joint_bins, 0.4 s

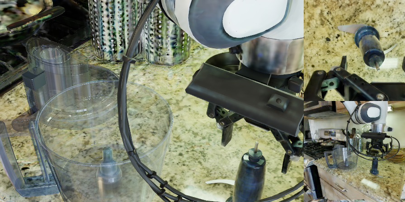R joints -11 12 -13 -125 6 138 -28, 517 -229 120, 3 0 -100, 1 100 0, 88. Camera 41 -391 573, 65 47 -59, 58 -81 0

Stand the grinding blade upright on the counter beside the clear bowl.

128 109 128 141 121 96 133 253
